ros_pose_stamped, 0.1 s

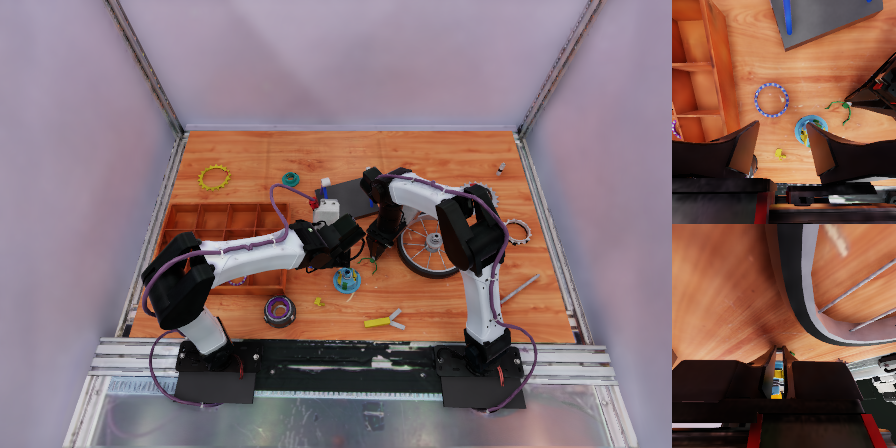R 276 -78 13, -14 1 -99, -62 -78 8, 11. L 239 63 76, 60 3 -80, 0 -100 -4, 77. Camera -181 8 936, 51 3 -86, 2 -100 -2
right_pose: {position: {x: 0.2756, y: -0.0782, z: 0.0125}, orientation: {x: 0.942, y: -0.330, z: -0.066, w: 0.018}}
right_gripper: {position: 0.0109}
left_pose: {position: {x: 0.2388, y: 0.0633, z: 0.0759}, orientation: {x: -0.949, y: 0.008, z: -0.315, w: 0.019}}
left_gripper: {position: 0.0775}

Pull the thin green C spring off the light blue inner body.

right_pose: {position: {x: 0.2876, y: -0.0765, z: 0.0137}, orientation: {x: 0.937, y: -0.347, z: -0.038, w: 0.001}}
right_gripper: {position: 0.0000}
left_pose: {position: {x: 0.2654, y: 0.0775, z: 0.0808}, orientation: {x: -0.968, y: -0.078, z: -0.239, w: 0.015}}
left_gripper: {position: 0.0839}
